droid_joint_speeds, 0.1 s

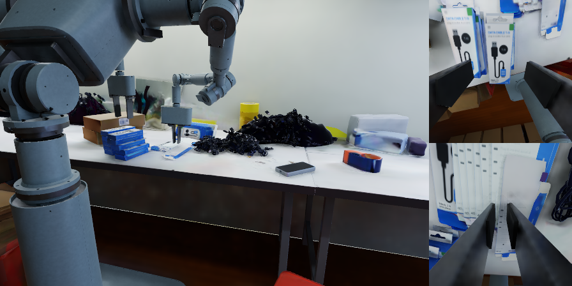R joints 2 104 -148 51 -147 88 51, 527 -13 46, 0 3 -100, 2 -100 -3, 17. L joints -12 82 -29 -112 -62 120 -67, 362 169 196, 1 0 -100, -33 -94 0, 80. Camera -647 -542 382, 93 26 -26, 27 -96 0

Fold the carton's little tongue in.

[0.04, 0.09, -0.01, -0.12, -0.04, -0.04, -0.02, 0.87, 0.00, 0.00, 0.00, 0.00, 0.00, 0.00, 0.00, 0.09]
